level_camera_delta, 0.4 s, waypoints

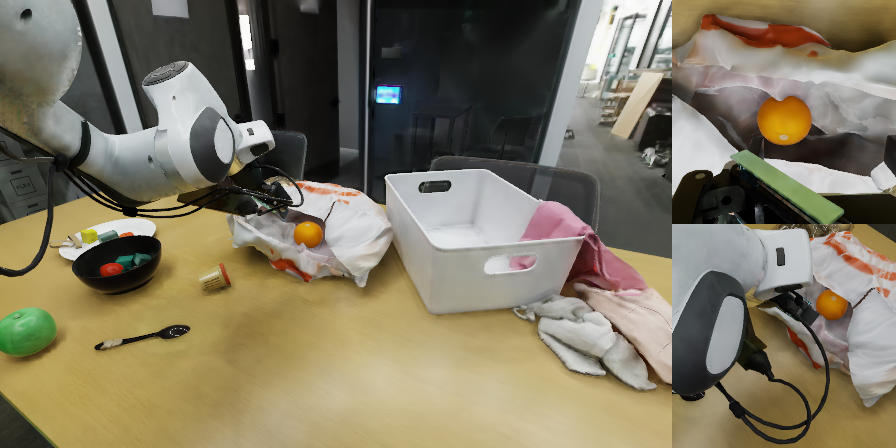R -156 309 658, 23 84 49, -90 -2 44, 88. Camera 455, -1 46 89, 100 3 0

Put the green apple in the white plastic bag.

R349492397471478505500
